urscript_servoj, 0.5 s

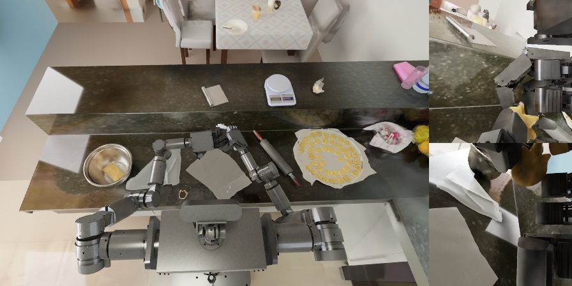R joints -87 103 -122 100 133 6 79, 516 -41 221, -6 88 -47, -100 -2 8, 30, tips -59 -71 133, -67 -111 133, -40 -120 126, -6 -90 63. L joints -123 -107 -96 58 -81 -84 -35, 519 -37 252, 64 -21 -74, 27 -84 47, 23, tips -57 92 119, -58 117 115, -35 143 124, -11 105 33. Camera -102 6 1257, 50 -3 -86, -4 -100 2
servoj([-1.5218, 1.8032, -2.1271, 1.7385, 2.3232, 0.0974, 1.3719]) # right
rq_move(194) # right
set_thumb([-0.059, -0.071, 0.133]) # right
set_index([-0.067, -0.111, 0.133]) # right
set_middle([-0.040, -0.120, 0.126]) # right
set_ring([-0.006, -0.090, 0.063]) # right
servoj([-2.1509, -1.8685, -1.6733, 1.0050, -1.4058, -1.4727, -0.6128]) # left
rq_move(210) # left
set_thumb([-0.057, 0.092, 0.119]) # left
set_index([-0.058, 0.117, 0.115]) # left
set_middle([-0.035, 0.143, 0.124]) # left
set_ring([-0.011, 0.105, 0.033]) # left

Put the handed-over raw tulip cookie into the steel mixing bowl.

servoj([-1.5176, 1.8002, -2.1220, 1.7282, 2.3276, 0.0761, 1.3817]) # right
rq_move(195) # right
set_thumb([-0.059, -0.070, 0.133]) # right
set_middle([-0.039, -0.120, 0.126]) # right
servoj([-2.1320, -1.8727, -1.7158, 0.8987, -1.4842, -1.5032, -0.4445]) # left
rq_move(208) # left
set_index([-0.057, 0.116, 0.114]) # left
set_middle([-0.035, 0.144, 0.124]) # left
set_ring([-0.011, 0.105, 0.032]) # left
